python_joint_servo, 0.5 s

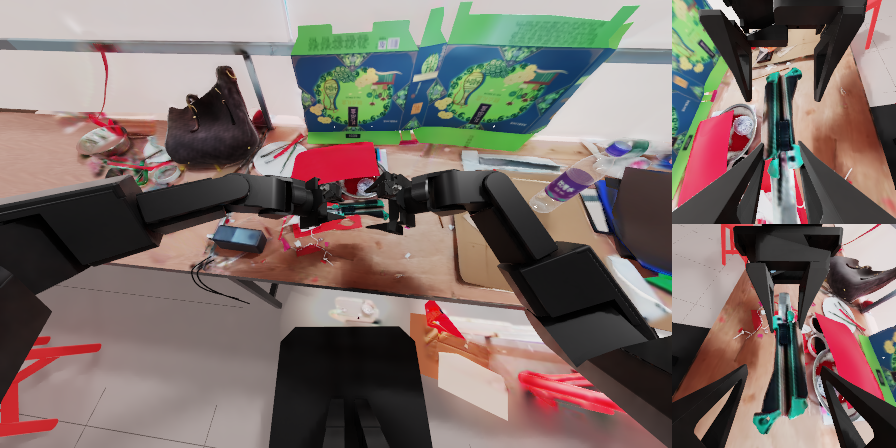R joints -22 24 25 -98 -22 64 38, 496 -44 154, 22 77 -60, 94 0 34, 83. L joints 52 -40 -82 99 31 -23 -15, 500 25 146, 21 -79 -58, -94 0 -34, 35. Torso joints 38. Base. Camera 216 28 566, 50 2 -86, 0 -100 -2
right.servo_j([-0.387, 0.416, 0.437, -1.702, -0.378, 1.116, 0.670])
right.gripper.move(0.083)
left.servo_j([0.910, -0.700, -1.431, 1.733, 0.542, -0.398, -0.268])
left.gripper.move(0.035)
torso.move(0.038)
base.move(0.000, 0.000, 0.000)

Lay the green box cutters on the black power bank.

right.servo_j([-0.387, 0.560, 0.396, -1.783, -0.588, 1.116, 0.751])
right.gripper.move(0.084)
left.servo_j([0.925, -0.883, -1.429, 1.708, 0.530, -0.571, -0.060])
left.gripper.move(0.000)
